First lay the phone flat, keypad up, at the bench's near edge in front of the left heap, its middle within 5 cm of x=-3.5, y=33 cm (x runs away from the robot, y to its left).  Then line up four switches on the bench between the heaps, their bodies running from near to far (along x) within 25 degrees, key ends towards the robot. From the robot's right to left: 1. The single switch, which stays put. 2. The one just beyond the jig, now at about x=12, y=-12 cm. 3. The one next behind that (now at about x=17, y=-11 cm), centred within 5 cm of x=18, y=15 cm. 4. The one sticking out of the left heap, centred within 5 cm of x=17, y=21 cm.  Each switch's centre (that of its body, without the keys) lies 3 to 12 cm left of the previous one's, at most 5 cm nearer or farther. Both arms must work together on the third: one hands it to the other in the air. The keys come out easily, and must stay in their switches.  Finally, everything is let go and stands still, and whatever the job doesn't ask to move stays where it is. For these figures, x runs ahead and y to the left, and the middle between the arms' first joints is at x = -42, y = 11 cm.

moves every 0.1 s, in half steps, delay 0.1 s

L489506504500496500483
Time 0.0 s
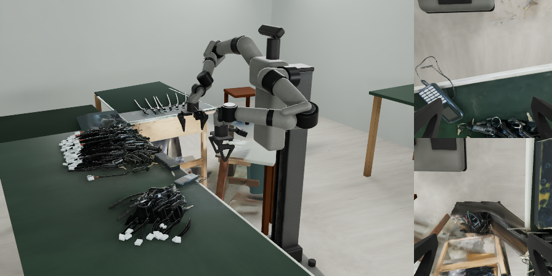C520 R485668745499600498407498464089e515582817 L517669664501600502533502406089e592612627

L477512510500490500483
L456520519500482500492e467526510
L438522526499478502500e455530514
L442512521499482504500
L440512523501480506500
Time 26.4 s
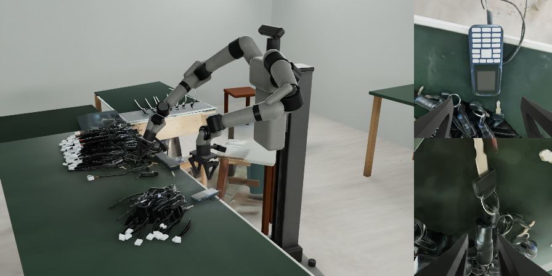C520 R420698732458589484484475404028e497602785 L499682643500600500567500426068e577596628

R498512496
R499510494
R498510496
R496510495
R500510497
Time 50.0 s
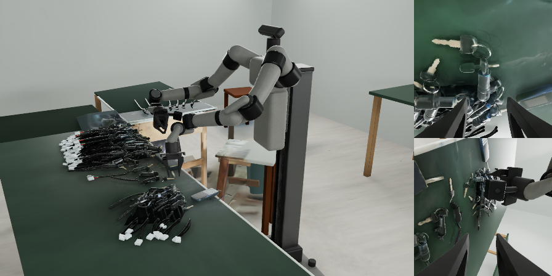C520 R452661725527542413514409461027e504625795 L468688658506594468599499516040e543610648

L498498503
L499502504
hold
hold
hold
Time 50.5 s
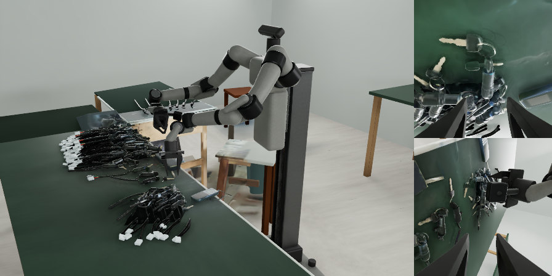C520 R452661725527542413514409461027e504625795 L467688658506595468599500516040e543610648

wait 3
L502510494500502500495
L504520488500502500495
L507534478501504498500
L512544474
L515538476500502497500e504500498
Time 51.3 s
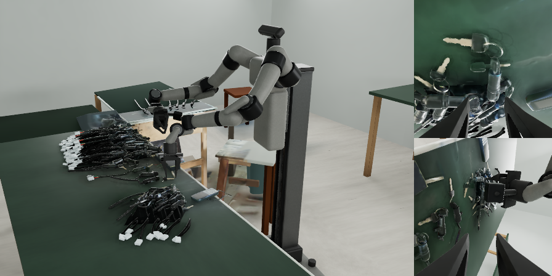C520 R452661725527542413514409461027e504625795 L465690656503595468599501513035e543611648

L512532481e500498500
L505524486
L498514489
L500514497
L503518500
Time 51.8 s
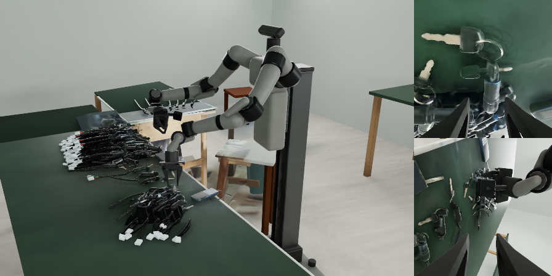C520 R452661725527542413514409461027e504625795 L467697652504594468599500514035e544612648

L504518498
L502514497
L501512498
L501512498
L502514501
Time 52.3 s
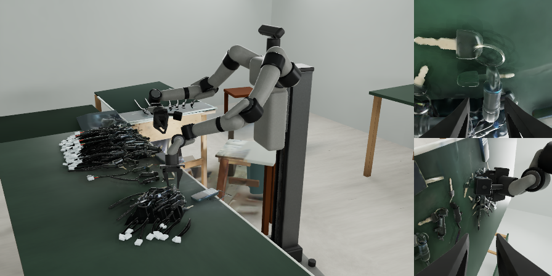C520 R452661725527542413514409461027e504625795 L467700651504595468599500514035e544613649

L503514500
L502508501
L502504501
hold
hold
L500502500500502500475
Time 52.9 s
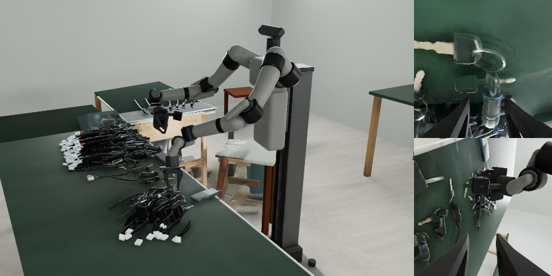C520 R452661725527542413514409461027e504625795 L468701651504595468599500514035e544614649

L500502503501502498475
L502502501500500500488
L502502501500500500493
L502502501500500500493
L503502500500500500493
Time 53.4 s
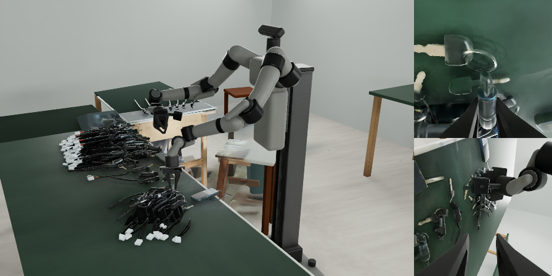C520 R452661725527542413514409461027e504625795 L467701651504595468599500513017e544614649

L503490500
L501478498
L501448496
L503422490
L494436485
L494468485
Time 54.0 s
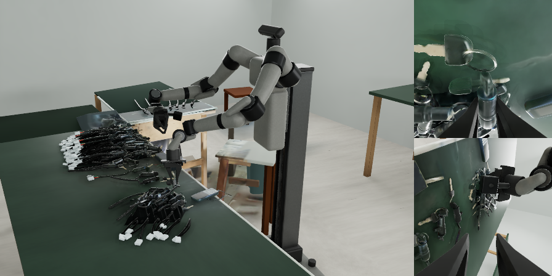C520 R452661725527542413514409461027e504625795 L468693653504595469599500511017e545611647

L504494491
L508500493
L506498495
L506498495
L504498495
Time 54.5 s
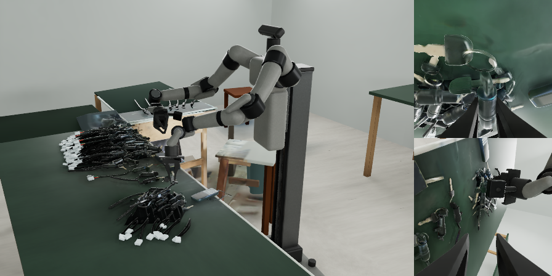C520 R452661725527542413514409461027e504625795 L467690652503595468599501512017e545608646

hold
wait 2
L497500500501506498490
L494500501501512498490
L489500502501524498490
L484498501500532500490
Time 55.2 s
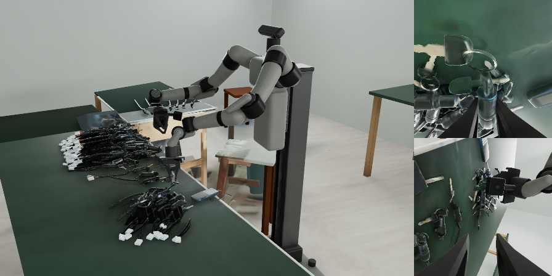C520 R452661725527542413514409461027e504625795 L468691652504595469600498506017e545608646

L476494499500536503490
L474494498500538503490
L474494498500538503490
L474494495500538503490
L471492496500538503490
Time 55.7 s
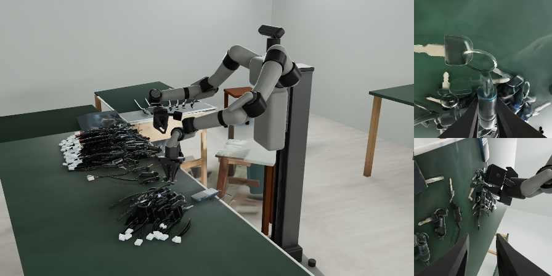C520 R452661725527542413514409461027e504625795 L464692655496596472596496473017e546606644

L472492497500538503490
L473492500500538503490
L470492503500538503490
L468492506502538504490
L468490513503540502490
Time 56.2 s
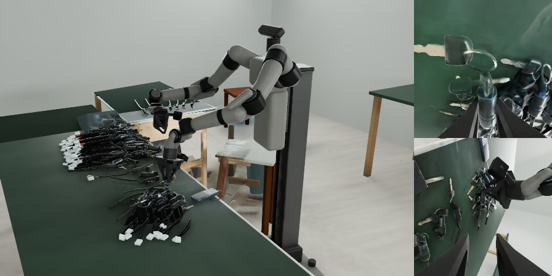C520 R452661725527542413514409461027e504625795 L460693654488596475582496442017e545604645

L469490514503540502490
L469490512503540502490
L469492514503540502490
L471492516503540502490
L471492518504540501490
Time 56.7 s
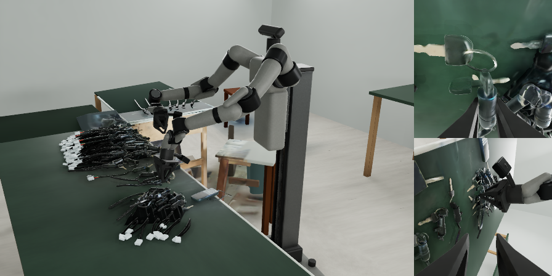C520 R452661725527542413514409461027e504625795 L455693655481597483557496418017e540603649

L472492517504540501490
L471492518504540501490e470504533
L474494521504538501490
L482512524506530499490
L492528521504524498490
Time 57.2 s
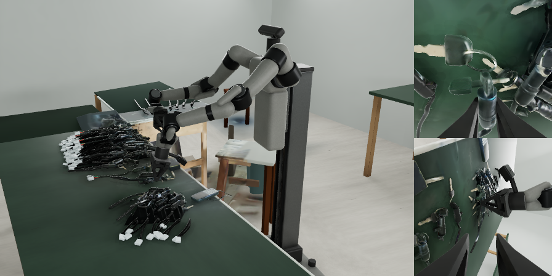C520 R452661725527542413514409461027e504625795 L449692656476597491526498404017e533603656

L494532521506512499490
L500530520506506499490
L501526516
L500520513
L499514512
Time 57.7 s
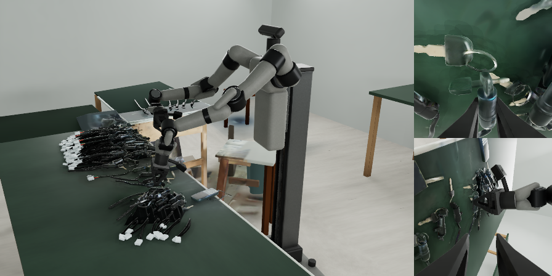C520 R452661725527542413514409461027e504625795 L449698657477597494518498402017e529606662

L498510513
L497510510
L497510510
L499512512
L499512514
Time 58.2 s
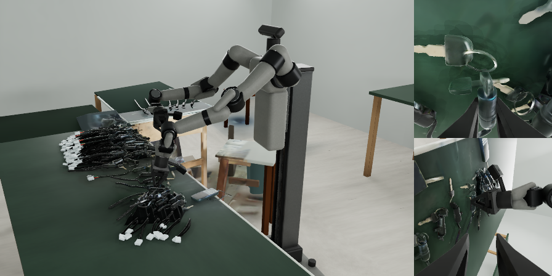C520 R452661725527542413514409461027e504625795 L448701657477597494518498402017e528607664

L500508513
L499504512
L497502510
L500502510
L502502511
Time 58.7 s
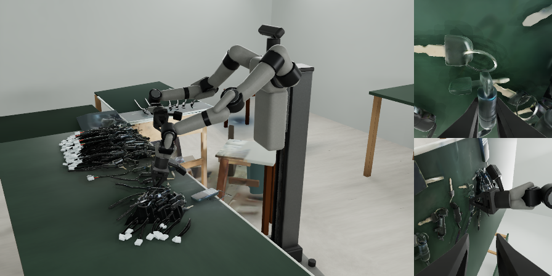C520 R452661725527542413514409461027e504625795 L448702657477597494518498402017e528608665

L501502508
L496500505
hold
L501500506
L502502504
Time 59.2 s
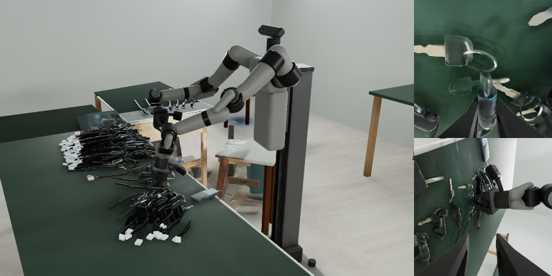C520 R452661725527542413514409461027e504625795 L448702658476597495518500402017e528608665

hold
hold
hold
hold
L500500500500500500523
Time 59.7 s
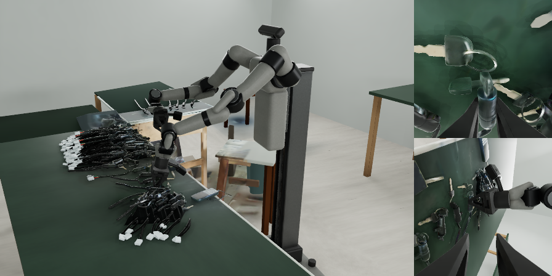C520 R452661725527542413514409461027e504625795 L448702658477597495518500402017e528608665

L500500500500500500523
L499500502500500500517
L499498502
hold
hold
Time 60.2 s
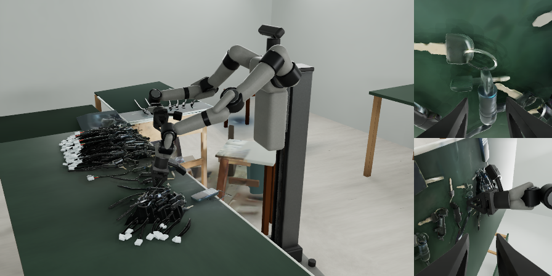C520 R452661725527542413514409461027e504625795 L448702659476597496518500402038e527608666

L502500497
L502496497
L499492494
L500476490
L500458490
